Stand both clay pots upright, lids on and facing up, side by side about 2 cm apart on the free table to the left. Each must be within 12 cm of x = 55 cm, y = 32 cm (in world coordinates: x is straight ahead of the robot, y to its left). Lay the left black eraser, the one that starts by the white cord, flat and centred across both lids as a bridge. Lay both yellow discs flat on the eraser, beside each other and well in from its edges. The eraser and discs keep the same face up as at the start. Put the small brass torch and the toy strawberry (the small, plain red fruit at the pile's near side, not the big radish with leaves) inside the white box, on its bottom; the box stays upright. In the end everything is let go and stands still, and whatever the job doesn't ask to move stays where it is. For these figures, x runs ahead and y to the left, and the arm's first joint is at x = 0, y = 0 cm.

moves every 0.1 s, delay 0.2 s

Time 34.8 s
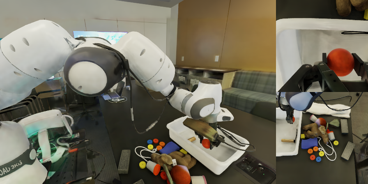C517 R585620368514599508450500587044e472506328

R507525510
R505521509
R505518509
R505514509
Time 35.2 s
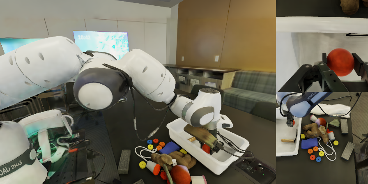C517 R586628369514599508451500587044e473515330

R505510509
R504509509
R504508509
R503509510
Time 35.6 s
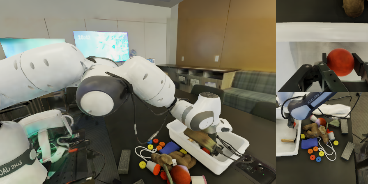C517 R586632368514599507452500588044e473518331

R503508510
R503508510
R504505510
R505503510
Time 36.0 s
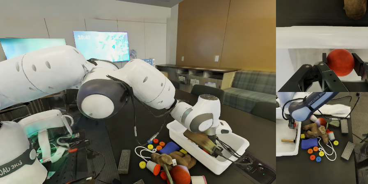C517 R585634368513599507452500588044e473520331

R505501510
R505501510
R504501510
R504501510
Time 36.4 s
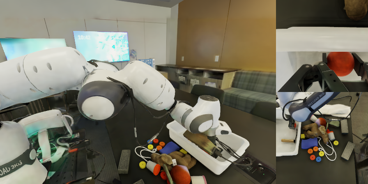C517 R586635368513599507452500588044e473521332

R503501509
R502501506
R502500502
hold
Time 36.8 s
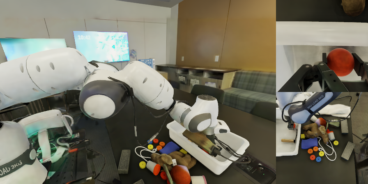C517 R586635371515599506452502588044e473522333

R501500498
hold
hold
hold
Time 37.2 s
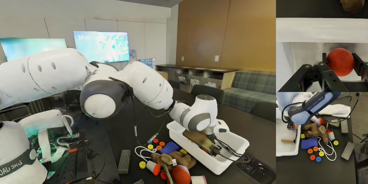C517 R587635371516599506453502588044e473522334

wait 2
R499500500501500501522
R499500500501500501522
R499500500501499501522
R499500500501499500515
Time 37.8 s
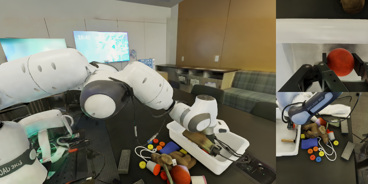C517 R587635371516599506453502588047e473522334

R499500500501499500506
hold
hold
hold
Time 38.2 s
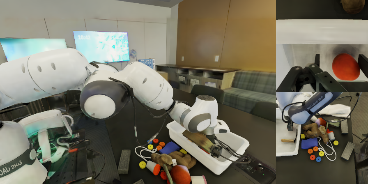C517 R587635371516598507453501588066e473522333

hold
hold
hold
hold
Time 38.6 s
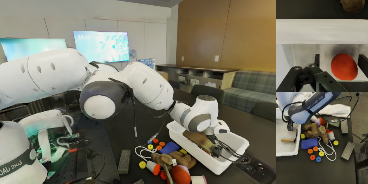C517 R587635371516598507453501588066e473522333

R493486497499500501500
R487472495
R484457492498507506500
R482445489498513510500
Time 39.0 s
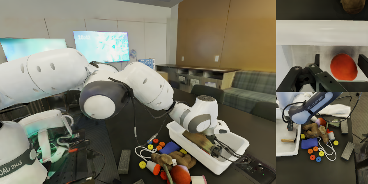C517 R587634371516598508452501588066e473519333

R481443485497519514500
R480446484497521516500
R478457478496523516493
R478466473496523516493
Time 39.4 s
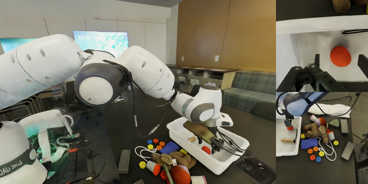C517 R584620369508599506463497593066e472510331

R477476464496523516494
R476482459496523516500
R481487468497518511500
R481491467497517510500
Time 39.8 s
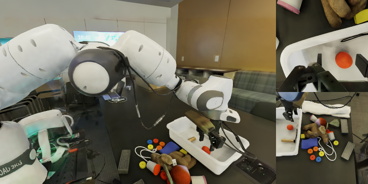C517 R578612360494600504483495598059e472505330

R477493465496517511500
R475494466496516511500
R473497463496517512500
R473499463496518512500
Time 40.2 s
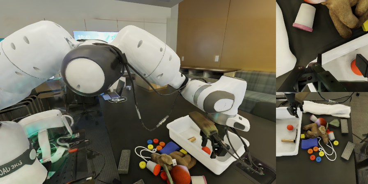C517 R574613350486599505497495600059e472504326

R476499470496516511500
R479503475497513509500
R482506482497511507500
R483508485497509506500
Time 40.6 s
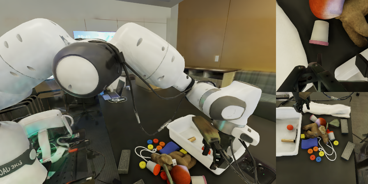C517 R568615340478597506510496599059e472503322

R485508488497508506500
R488507490497507505500
R490506491497507504500
R491505492498506504500
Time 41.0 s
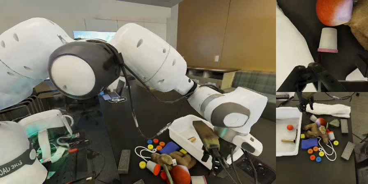C517 R565618337475597506515497599059e472504320

R492504493498506504500
R494502494498505503500
R495503496498505503500
R495504498498504502500
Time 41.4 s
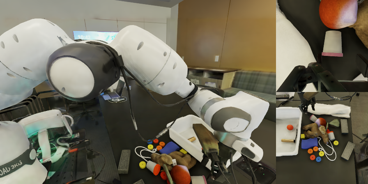C517 R563621335473596507517498599059e472505320

R496502499498504502500
R497501499498504502500
R498499499498504501500
R499498499498504501500
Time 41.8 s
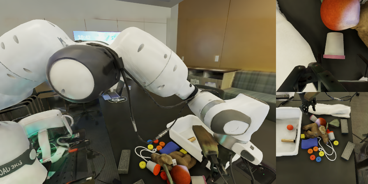C517 R562622335472596507517498598059e472505319

R499498499498504501500
R499498499498504501500
R499498499498503501500
R499498499498502501500
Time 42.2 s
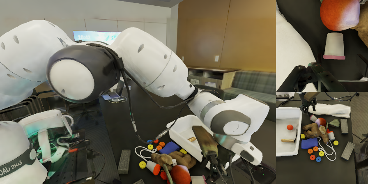C517 R562622335472596507519498598059e472505320

R499498500
R499497501
R499497501
R500497500
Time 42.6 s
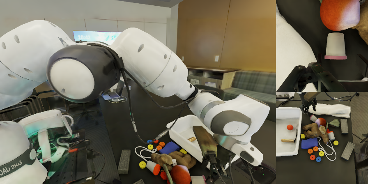C517 R562622334472596507521500598059e472505320

R500497499
R500498499
hold
hold
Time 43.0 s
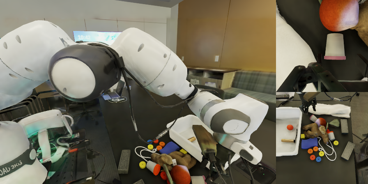C517 R562622334472596506521500598059e472505320

hold
R496511501
R493521502
R490528503
R491531504
R496526503
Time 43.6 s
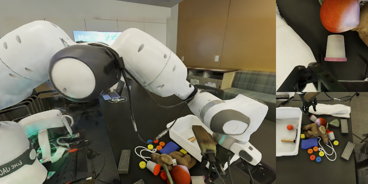C517 R561623334470595506521500598059e472506320

R499523503
R501520502
R501519502
R501519502
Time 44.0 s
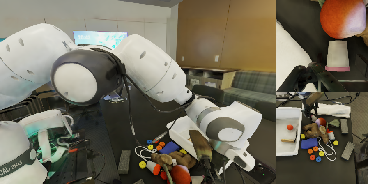C517 R558629335469595506521501598059e473508321

R501518503
R501518503
R501518503
R502516502
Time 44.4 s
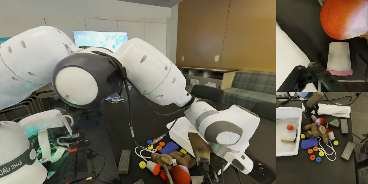C517 R557632335469595506521501598059e473509321

R502513502
R503511502
R503509502
R503509502
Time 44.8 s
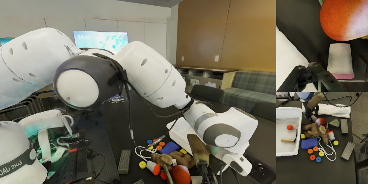C517 R557634335469595506521501598059e473510321

R503509502
R502508502
R501506501
R501503500
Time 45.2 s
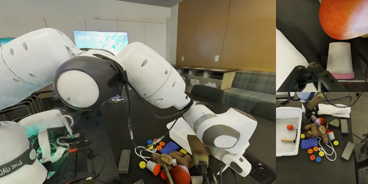C517 R557635336471596506521500598059e473510321

hold
hold
hold
hold
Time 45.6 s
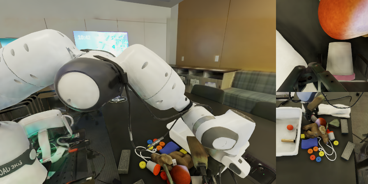C517 R558636336472596506521500598059e473511321

hold
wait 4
R500498500501500500460
R500498500501500500460
R500498500501500500460
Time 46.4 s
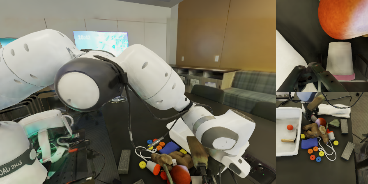C517 R558636336472596506521500598056e473511321

R500498500501500500460
R500498500501500500460
R500498500501500500460
R500498500501500500460
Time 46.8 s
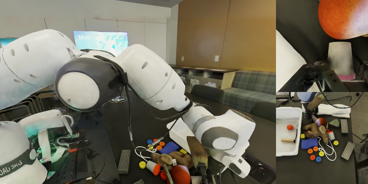C517 R558636336472596506521500598042e473511321

hold
hold
hold
hold
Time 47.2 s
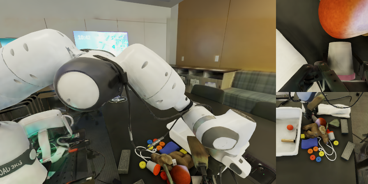C517 R558636335472596506521500598042e473510321

R496485499
R494469496
R490455499499500498490
R485446502498501495490
R480447511495503489490
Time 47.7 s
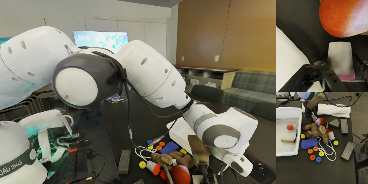C517 R559631335473596507522499598042e472505320

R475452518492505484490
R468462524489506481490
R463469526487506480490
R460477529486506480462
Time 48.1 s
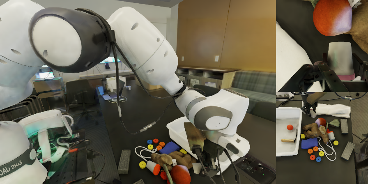C517 R558617340488599504525499597038e466487323

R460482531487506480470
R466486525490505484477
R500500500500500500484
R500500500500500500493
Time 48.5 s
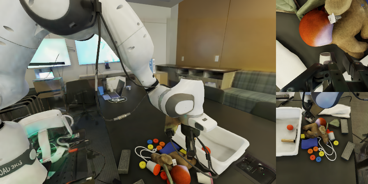C517 R549612351507599493531504595007e458474331

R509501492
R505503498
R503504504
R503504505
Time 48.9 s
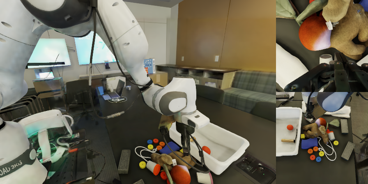C517 R549611350507600493533504594000e456471333

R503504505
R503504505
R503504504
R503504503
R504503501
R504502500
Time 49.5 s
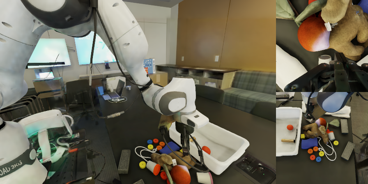C517 R548611351507600494532504595000e456472333

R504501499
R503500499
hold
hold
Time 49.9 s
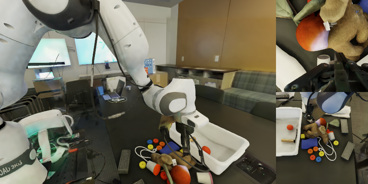C517 R549612352507600493531504595000e457472333

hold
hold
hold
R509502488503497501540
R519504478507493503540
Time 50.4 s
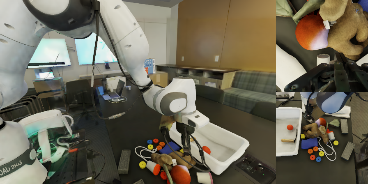C517 R550612352507599493531504595000e458473333

R520505477508492503540
R524507474512491505540
R524508477513490506536
R520507485512491506527
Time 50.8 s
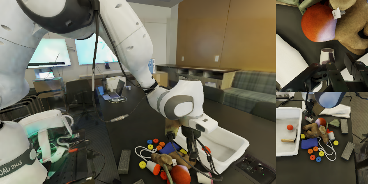C517 R555613344507600498524501597032e460475327

R519506489513490506517
R516506494514489506508
R512504499513490506500
R511506500512492505500
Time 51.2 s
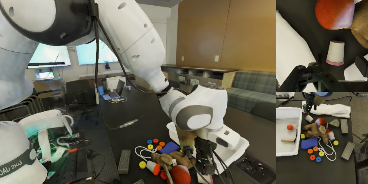C517 R561615336502600507514492599058e463481318

R509507503511493504500
R507508505510494504500
R506507506509495503500
R505506505509495503500
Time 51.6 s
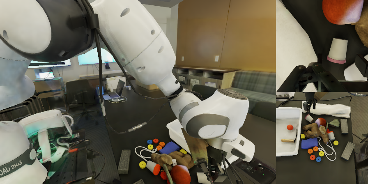C517 R563618334498599514507486599058e466486312

R504503506508496503500
R503503507507498503500
R502503508506499502500
R501501509505500502500
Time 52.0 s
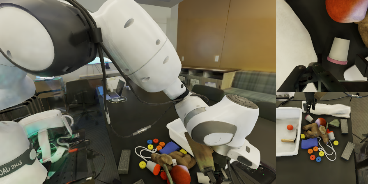C517 R565620333497598518503482598058e467490311

R499499508505500502500
R499497507505500502500
R499496507504500502500
R499495507504500502500
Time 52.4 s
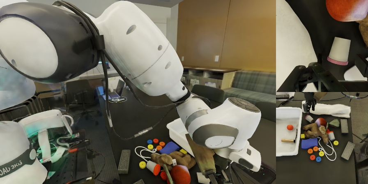C517 R565622334496598518503482598058e468492310

R498495507504500502500
R499496505504500501500
R499498503
hold
